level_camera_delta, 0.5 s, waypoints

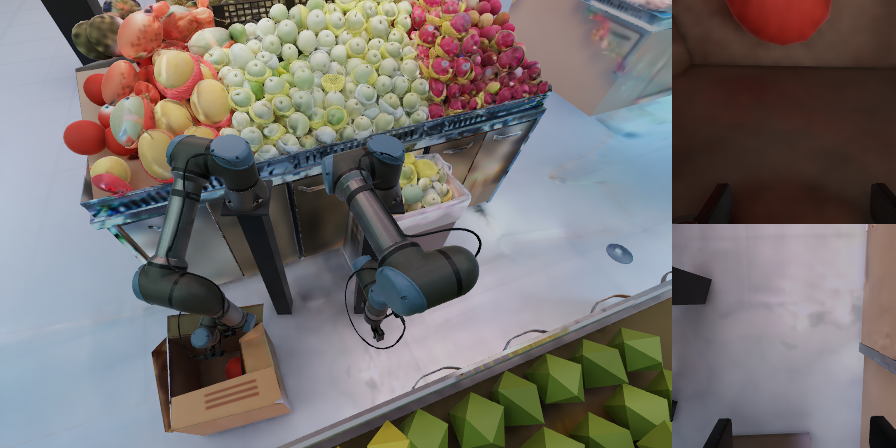R 138 1236 409, 1 100 0, 35 0 -94, 87. L -558 1564 474, -7 95 31, -98 0 -20, 88. Camera 1891, 0 80 59, 100 0 0

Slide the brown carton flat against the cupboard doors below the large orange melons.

R500500500500500500500 L498498518501500500500
